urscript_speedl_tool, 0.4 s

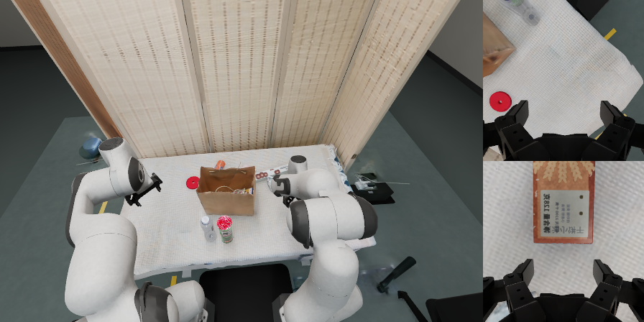R 277 1071 550, 9 98 -15, -85 0 -53, 72. L -395 792 435, 0 100 0, -68 0 -73, 85. Camera 1165, -1 79 62, 100 1 0

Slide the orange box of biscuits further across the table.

speedl(in_tool([-0.026, -0.001, 0.150, 0.00, 0.00, 0.00]), a=5) # right
rq_move(39) # right
speedl(in_tool([0.000, 0.000, 0.000, 0.00, 0.00, 0.00]), a=5) # left
rq_move(1) # left
